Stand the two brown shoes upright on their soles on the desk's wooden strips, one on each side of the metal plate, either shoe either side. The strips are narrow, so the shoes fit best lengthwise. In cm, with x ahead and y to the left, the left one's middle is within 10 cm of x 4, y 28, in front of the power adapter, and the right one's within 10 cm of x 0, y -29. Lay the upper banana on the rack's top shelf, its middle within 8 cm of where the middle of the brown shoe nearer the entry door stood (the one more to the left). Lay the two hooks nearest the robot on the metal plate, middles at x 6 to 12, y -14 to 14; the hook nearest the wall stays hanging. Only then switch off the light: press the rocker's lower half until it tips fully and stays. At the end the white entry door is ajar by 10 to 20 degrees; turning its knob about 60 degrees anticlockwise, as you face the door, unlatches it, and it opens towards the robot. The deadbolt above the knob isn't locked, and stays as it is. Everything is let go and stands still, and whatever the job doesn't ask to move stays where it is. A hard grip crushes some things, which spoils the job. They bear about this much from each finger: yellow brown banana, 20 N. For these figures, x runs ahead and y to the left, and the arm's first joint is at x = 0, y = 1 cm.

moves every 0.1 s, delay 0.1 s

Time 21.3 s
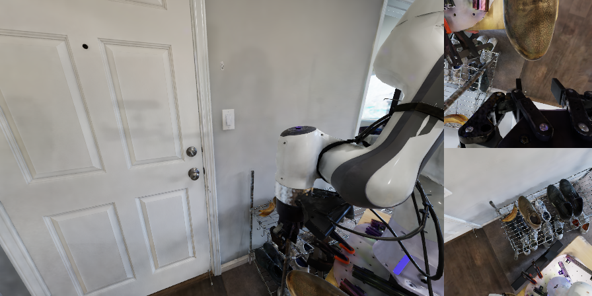C516 R545603338502600503416504446048e623453324

R495524589498502500500
R501524590498502500500
R510524589499502501500
R516524589499502501500
R525524587499502501500
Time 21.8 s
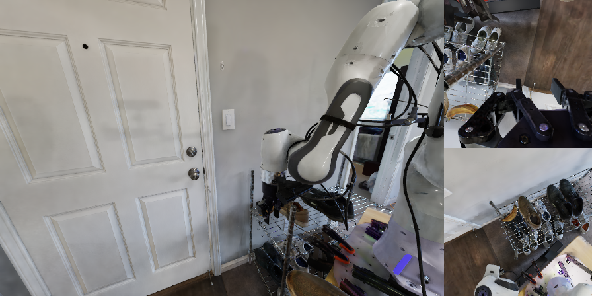C516 R546608370502600501412502452048e614455338

R531523585499502501500
R539523583499502501500
R544523580499502501500
R550522577499503501500
R554522574499503501500
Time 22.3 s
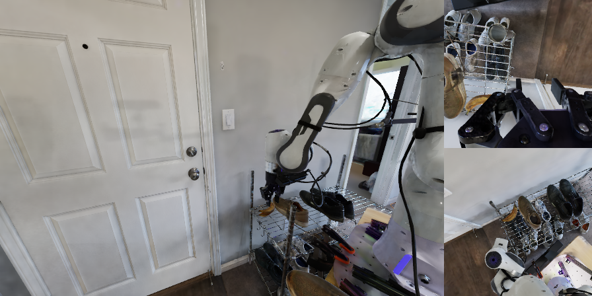C516 R561614399501600500409501458048e612459351

R558522570499503502500
R561522567499503502500
R564522564499503502500
R566522562499503502500
R568522560500503502500
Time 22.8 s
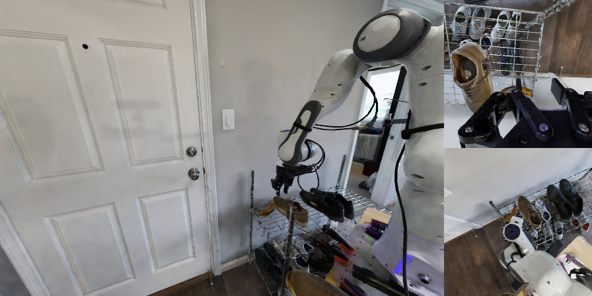C516 R583618423499600500407499464048e616462363

R570523559500503502500
R572525557500503502500
R573526556499503502500
R572532554499503501500
R572536552498503501500
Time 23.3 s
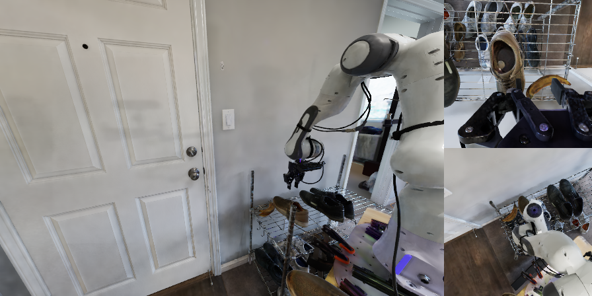C516 R609623444497600501404498471048e624468375

R558547541
R546557531497500501500
R527560518497499501500
R514559510
R507544506
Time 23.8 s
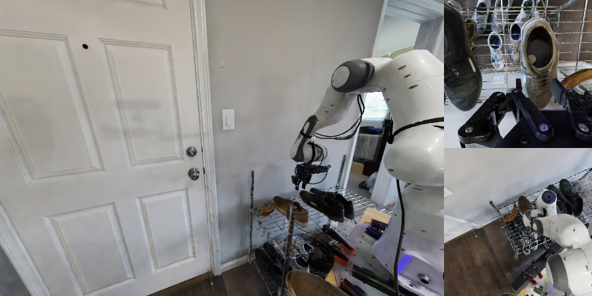C516 R625639455497600499404497474048e629479388

R504530504
R504518503
R504510503
R504508501
R504508500
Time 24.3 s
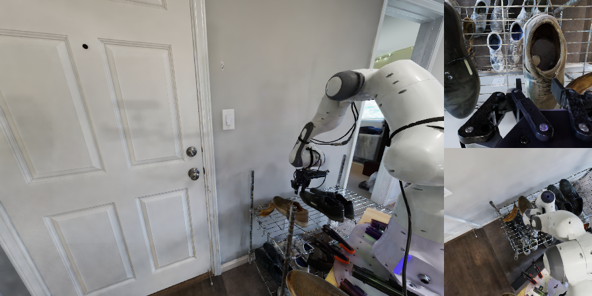C516 R625643456497600499404497473048e630484392

R504509499
R504508499
R502505500
R501502501
hold
